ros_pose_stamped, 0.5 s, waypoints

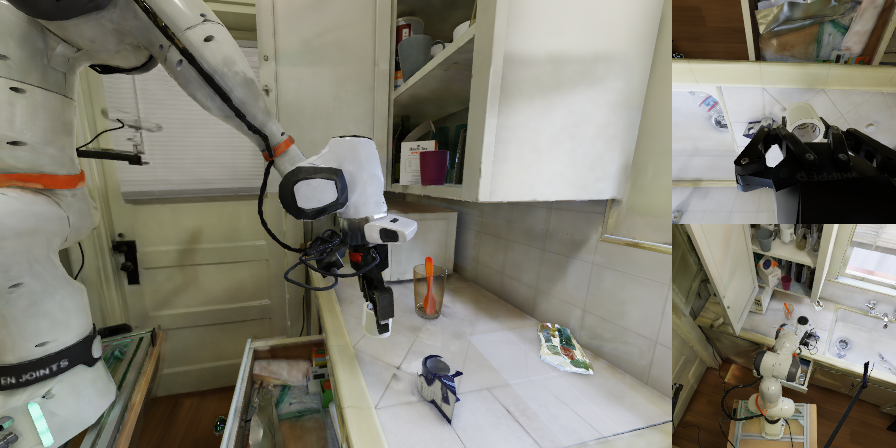R 528 -173 112, 16 -3 -99, 27 96 1, 58. Camera 260 -535 384, 44 88 -18, 90 -44 -1
pose: {position: {x: 0.5283, y: -0.1727, z: 0.1123}, orientation: {x: 0.135, y: 0.988, z: -0.006, w: 0.081}}
gripper: {position: 0.0575}

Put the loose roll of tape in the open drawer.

pose: {position: {x: 0.4158, y: -0.0555, z: 0.1016}, orientation: {x: 0.054, y: 0.995, z: -0.006, w: 0.084}}
gripper: {position: 0.0175}
